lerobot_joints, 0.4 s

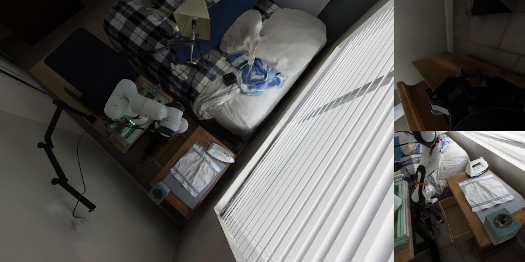R joints 16 81 4 -124 -112 125 135, 222 -43 93, 24 -66 -71, -2 73 -68, 37. Camera 616 -35 1624, -15 18 -97, 78 62 0
{"j1.pos": 16.3, "j2.pos": 80.7, "j3.pos": 4.0, "j4.pos": -123.6, "j5.pos": -111.7, "j6.pos": 125.3, "j7.pos": 134.8, "grip.pos": 42}

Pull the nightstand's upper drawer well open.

{"j1.pos": 16.3, "j2.pos": 81.2, "j3.pos": 4.2, "j4.pos": -124.0, "j5.pos": -110.1, "j6.pos": 125.7, "j7.pos": 135.6, "grip.pos": 0}
